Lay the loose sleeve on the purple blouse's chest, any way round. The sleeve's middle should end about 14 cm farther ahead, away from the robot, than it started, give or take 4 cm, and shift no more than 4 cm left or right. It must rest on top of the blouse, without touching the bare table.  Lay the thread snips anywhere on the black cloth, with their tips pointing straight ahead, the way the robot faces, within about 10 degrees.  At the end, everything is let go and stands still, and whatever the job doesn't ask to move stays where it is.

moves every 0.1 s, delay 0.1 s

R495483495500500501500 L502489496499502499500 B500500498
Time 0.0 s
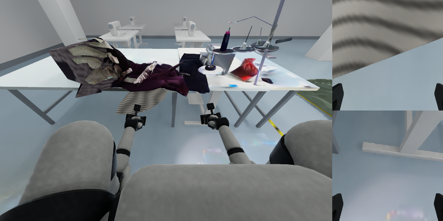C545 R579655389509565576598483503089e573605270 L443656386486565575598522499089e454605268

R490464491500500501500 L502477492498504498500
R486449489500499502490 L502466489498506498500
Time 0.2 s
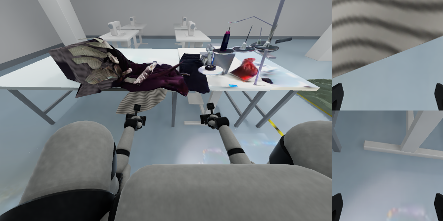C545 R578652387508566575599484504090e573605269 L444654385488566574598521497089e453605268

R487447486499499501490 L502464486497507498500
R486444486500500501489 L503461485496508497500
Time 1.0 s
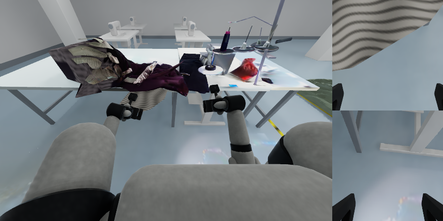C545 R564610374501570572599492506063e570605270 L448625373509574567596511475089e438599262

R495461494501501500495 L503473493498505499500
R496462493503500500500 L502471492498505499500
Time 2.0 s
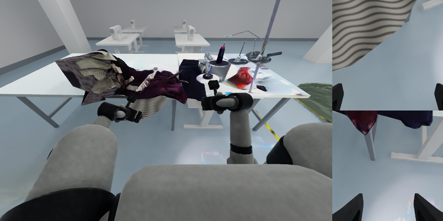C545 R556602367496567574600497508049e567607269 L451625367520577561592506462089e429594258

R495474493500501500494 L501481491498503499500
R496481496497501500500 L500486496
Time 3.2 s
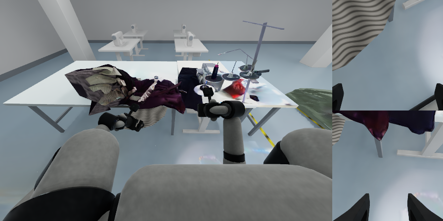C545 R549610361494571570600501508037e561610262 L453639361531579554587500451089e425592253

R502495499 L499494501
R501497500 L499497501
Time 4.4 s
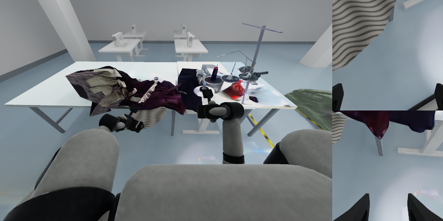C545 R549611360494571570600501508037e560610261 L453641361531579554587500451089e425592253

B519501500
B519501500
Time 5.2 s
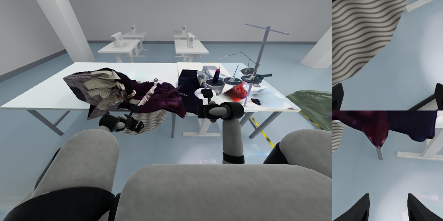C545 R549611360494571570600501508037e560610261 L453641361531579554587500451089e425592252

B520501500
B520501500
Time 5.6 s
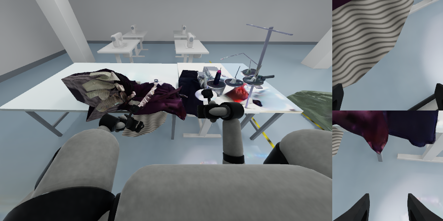C545 R549611360494571570600501508037e560610261 L453641361531579554587500451089e425592252

B519502500
B519502500
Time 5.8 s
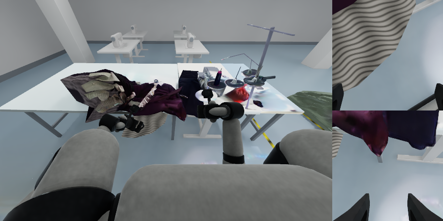C545 R549611360494571570600501508037e560610261 L453641361531579554587500451089e425592253

B519502500
B519501500
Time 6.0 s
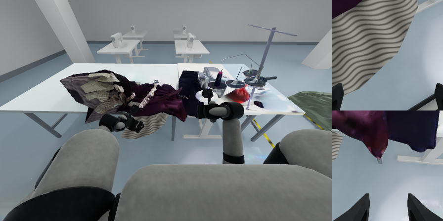C545 R549611360494571570600501508037e560610261 L453641361531579554587500451089e425592252

B519501500
B519501500
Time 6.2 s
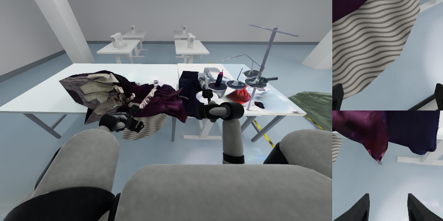C545 R549611360494571570600501508037e560610261 L453641361531579554587500451089e425592252

B519501500
B519502500
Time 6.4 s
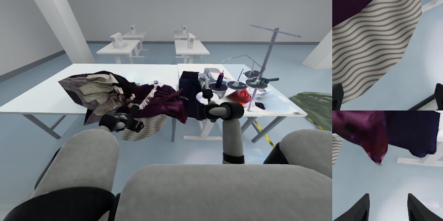C545 R549611360494571570600501508037e560610261 L453641361531579554587500451089e425592252

B519502500
B519502500
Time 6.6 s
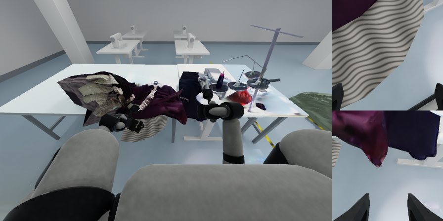C545 R549611360494571570600501508037e560610261 L453641361531579554587500451089e425592252

B520502500
B520501500
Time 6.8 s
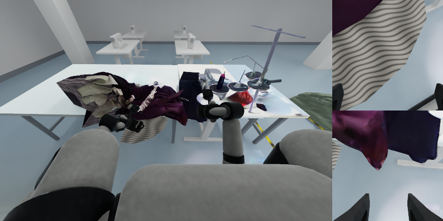C545 R549611360494571570600501508037e560610261 L453641361531579554587500451089e425592253

B520501500
B519501500
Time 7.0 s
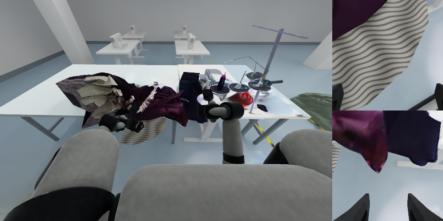C545 R549611360494571570600501508037e560610261 L453641361531579554587500451089e425592252

B519501500
B519502500
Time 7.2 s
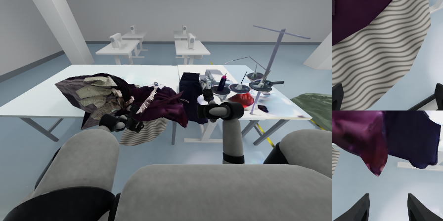C545 R549611360494571570600501508037e560610261 L453641361531579554587500451089e425592252

B519502500
B519502500
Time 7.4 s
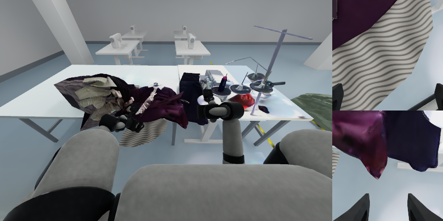C545 R549611360494571570600501508037e560610261 L453641361531579554587500451089e425592252

B519502500
B519501500
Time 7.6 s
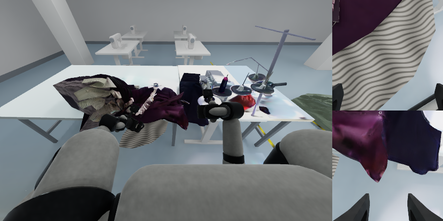C545 R549611360494571570600501508037e560610261 L453641361531579554587500451089e425592252

B519501500
B519501500
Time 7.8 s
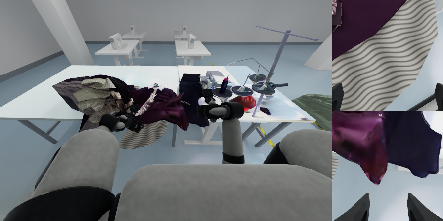C545 R549611360494571570600501508037e560610261 L453641361531579554587500451089e425592252

B519502500
B519502500
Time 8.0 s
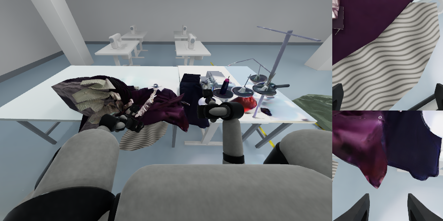C545 R549611360494571570600501508037e560610261 L453641361531579554587500451089e425592252

B520502500
B520501500
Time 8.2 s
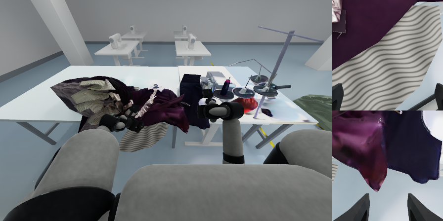C545 R549611360494571570600501508037e560610261 L453641361531579554587500451089e425592253

B520501500
B519501500
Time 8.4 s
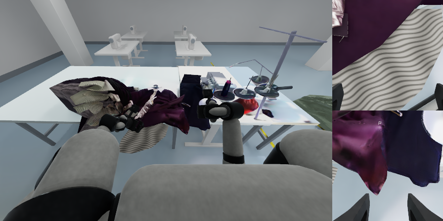C545 R549611360494571570600501508037e560610261 L453641361531579554587500451089e425592252

B519502500
B519502500
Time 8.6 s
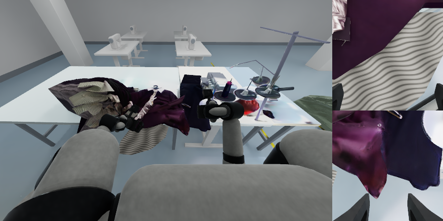C545 R549611360494571570600501508037e560610261 L453641361531579554587500451089e425592252

B519502500
B519502500
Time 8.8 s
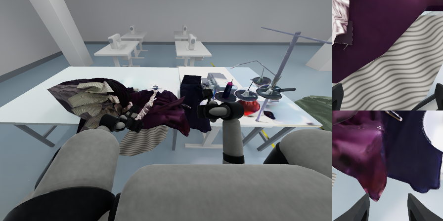C545 R549611360494571570600501508037e560610261 L453641361531579554587500451089e425592252

B519501500
B519501500
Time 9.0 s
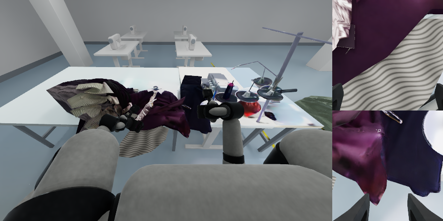C545 R549611360494571570600501508037e560610261 L453641361531579554587500451089e425592252

B519501500
B519501500
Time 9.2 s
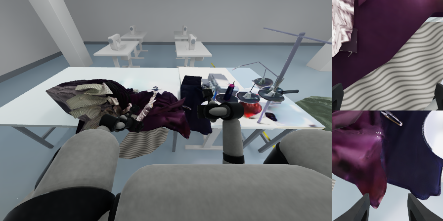C545 R549611360494571570600501508037e560610261 L453641361531579554587500451089e425592252

B519502500
B519502500
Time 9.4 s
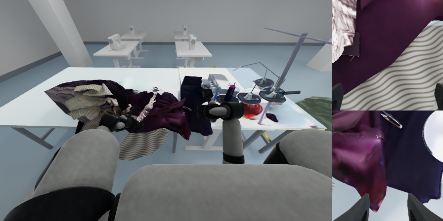C545 R549611360494571570600501508037e560610261 L453641361531579554587500451089e425592252

B519502500
B520502500
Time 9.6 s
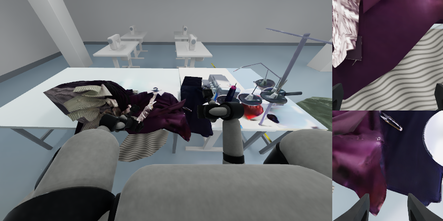C545 R549611360494571570600501508037e560610261 L453641361531579554587500451089e425592252

B520501500
B520501500
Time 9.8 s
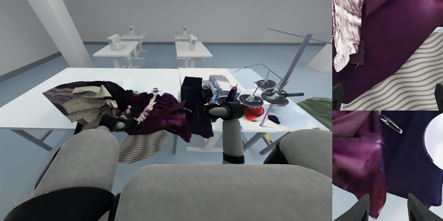C545 R549611360494571570600501508037e560610261 L453641361531579554587500451089e425592252

B519501500
B519501500
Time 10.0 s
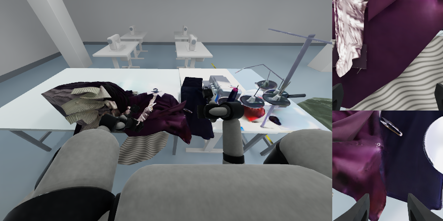C545 R549611360494571570600501508037e560610261 L453641361531579554587500451089e425592252

B519502500
B519502500
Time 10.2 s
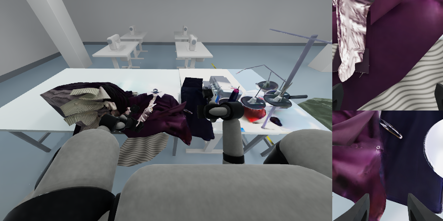C545 R549611360494571570600501508037e560610261 L453641361531579554587500451089e425592253

B519502500
B519502500
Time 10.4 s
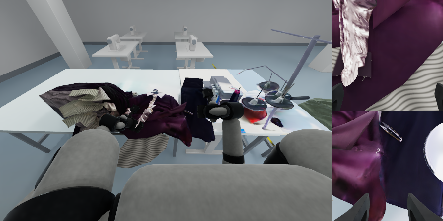C545 R549611360494571570600501508037e560610261 L453641361531579554587500451089e425592252

B519501500
B519501500
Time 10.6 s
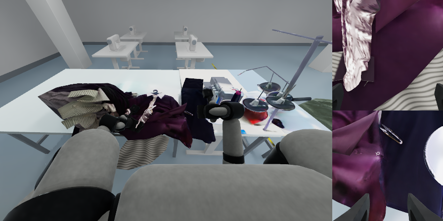C545 R549611360494571570600501508037e560610261 L453641361531579554587500451089e425592252

B519501500
B519502500
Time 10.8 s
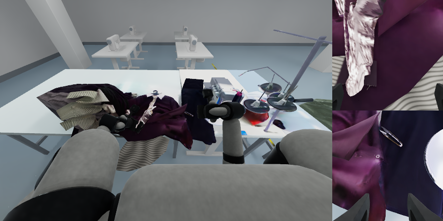C545 R549611360494571570600501508037e560610261 L453641361531579554587500451089e425592252

B519502500
B520502500
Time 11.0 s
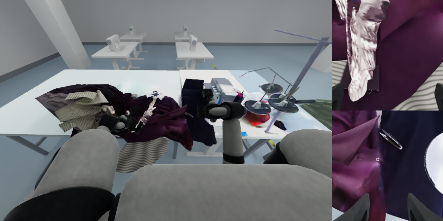C545 R549611360494571570600501508037e560610261 L453641361531579554587500451089e425592252

B520501500
B520501500
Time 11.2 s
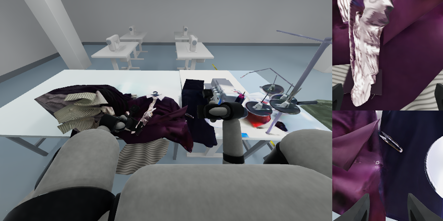C545 R549611360494571570600501508037e560610261 L453641361531579554587500451089e425592253

B519501500
B519502500
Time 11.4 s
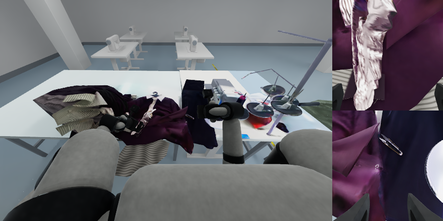C545 R549611360494571570600501508037e560610261 L453641361531579554587500451089e425592252

B519502500
B519502500
